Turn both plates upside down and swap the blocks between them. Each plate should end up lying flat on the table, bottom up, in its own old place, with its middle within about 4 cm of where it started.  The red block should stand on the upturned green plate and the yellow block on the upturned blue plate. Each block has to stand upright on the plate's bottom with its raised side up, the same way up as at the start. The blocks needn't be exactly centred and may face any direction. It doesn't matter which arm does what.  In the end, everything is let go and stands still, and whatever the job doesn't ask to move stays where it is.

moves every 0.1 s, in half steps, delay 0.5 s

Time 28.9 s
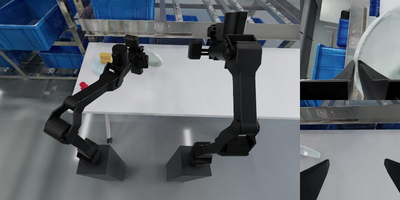C560 R556611372499564577600501501086 L492632400547511588502599487004

hold
hold
L494514491
L489528482
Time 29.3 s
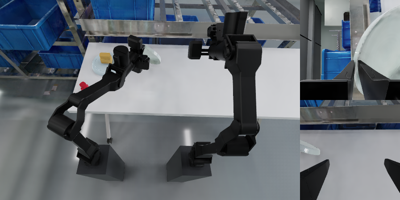C560 R556611372499564577600501501086 L493632401547508588496600493004

L492536487
L497530494
L497518492494500503514
L491510485487500508510
L485516472474500515524
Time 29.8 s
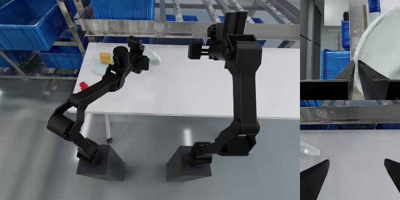C560 R556611372499564577600501501086 L493634400547508588496600493004

L480520463465500520510
L477528457457500523525
L476538455454500526512
L479552459452500526524
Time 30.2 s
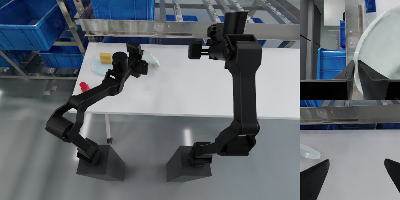C560 R556611372499564577600501501086 L491639398547512587494599489019

L481558463450500527513
L482568468457498523520
L485574472463500520508
L488580478472500515513
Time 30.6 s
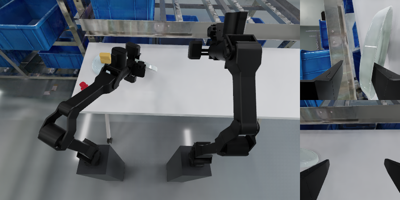C560 R556611372499564577600501501086 L487644389543543580480590462047

L489576482480500512500
L492568487485500509505
L494556491489500506500
L491536485494500503500
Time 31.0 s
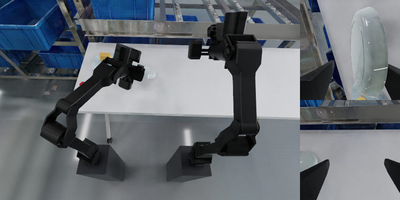C560 R556611372499564577600501501086 L483656382533571563467571438075

L490522479
L485510470
L480502465
L468490457499490494500
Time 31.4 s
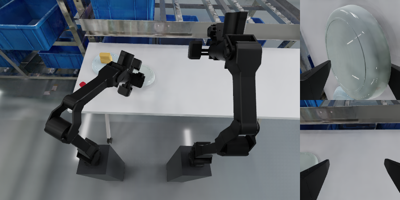C560 R556611372499564577600501501086 L481669379528579554463561430078

L458478454496482490500
L439478466492456479500
L424484480489434469500
L419488487488424464495
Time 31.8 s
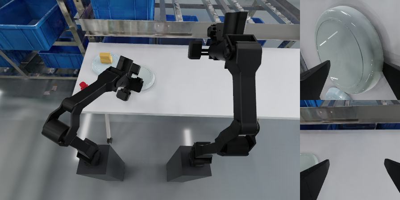C560 R556611372499564577600501501086 L479672375528580553462560430078

L417488488486424464495
L419488487486426466500
L419488487486424466500
L419486487488424464495
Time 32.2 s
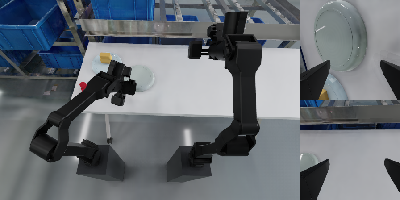C560 R556611372499564577600501501086 L469667367525579556483561422078

L419488487488424464500
L419488487488424464500
L421488487488424466500
L419486487488424464495
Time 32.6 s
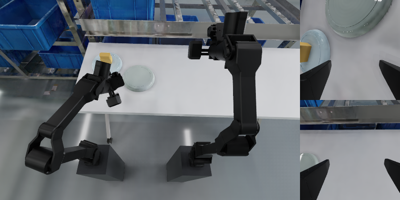C560 R556611372499564577600501501086 L451664365510580560547549427072

L419488487488424464500
L429490488488432467500
L437492488489440471500
L458494493492460479500
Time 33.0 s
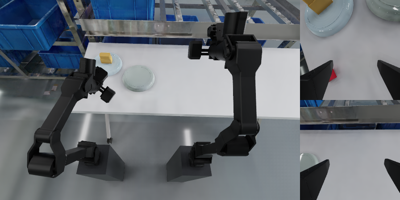C560 R556611372499564577600501501086 L437662363499583556584531456069

L473496494496474487500
L489498498497490494500
hold
hold
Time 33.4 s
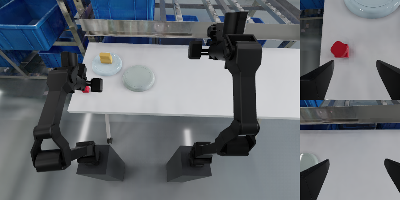C560 R556611372499564577600501501086 L421659361492588548600507503064

hold
hold
L499518506500506500500
L496532513500512500500
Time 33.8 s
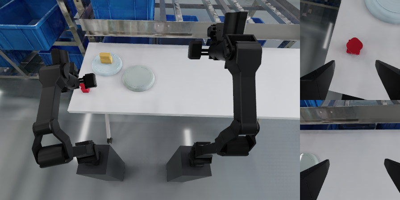C560 R556611372499564577600501501086 L416658360492590544598500519063

L494550525500514500500
L494560534500514500500
L495558533500508500500
L497546529
L497530521
L498518512
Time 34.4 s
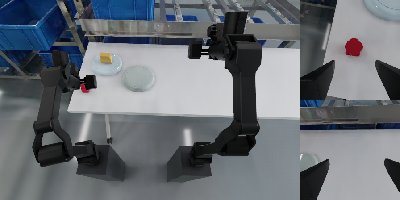C560 R556611372499564577600501501086 L416662362494590544599500514063

L501508506498500500460
L500504500498500500460
L500500500500500500465
L500500500500500500486
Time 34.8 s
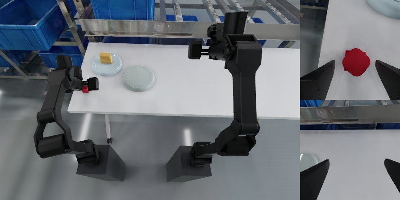C560 R556611372499564577600501501086 L415672368497589545600499509063

L500500500500500500489
L500500500500500500489
L500500500500500500489
L500486500
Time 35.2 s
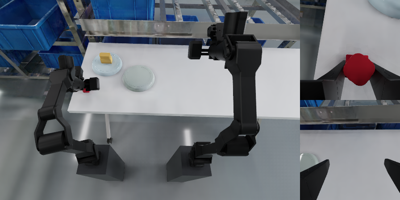C560 R556611372499564577600501501086 L415674369497590544600500508028

L500470500
L519448505500504500490
L538434510500508500490
L574452520500516500490
L598480526500522500490
L611498530500526500490
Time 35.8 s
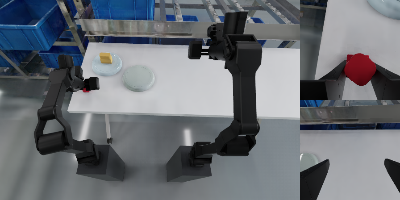C560 R556611372499564577600501501086 L415672369497590544600500508026

L611500532500526500490
L611502532500524500490
L611502532500524500490
L611502530500526500490
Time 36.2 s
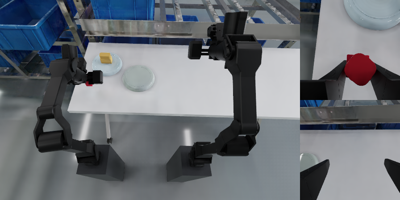C560 R556611372499564577600501501086 L425662372500590544600500500026

L613500532500526500490
L613502532500526500490
L613500532500524500490
L600502526500522500490
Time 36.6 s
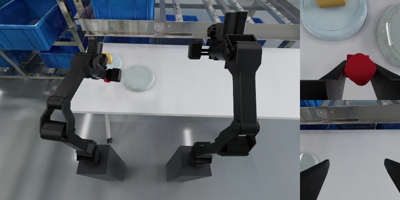C560 R556611372499564577600501501086 L451663379509590543598500481026

L589502523500520500490
L560502518500514500490
L539500512500510500490
L517500505
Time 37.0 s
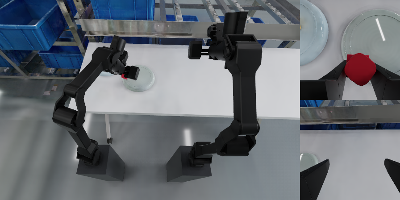C560 R556611372499564577600501501086 L470663385515590541594500465026

L506500501
hold
hold
hold
